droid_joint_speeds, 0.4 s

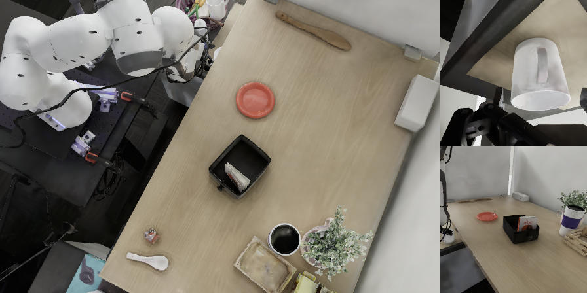R joints 23 57 26 -118 -154 143 141, 342 454 -135, 49 40 -77, -64 77 -1, 88. Camera 683 -221 1292, -12 23 -97, 91 41 -1

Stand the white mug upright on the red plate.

[-0.01, 0.12, 0.01, 0.09, -0.10, -0.10, 0.03, 0.00]
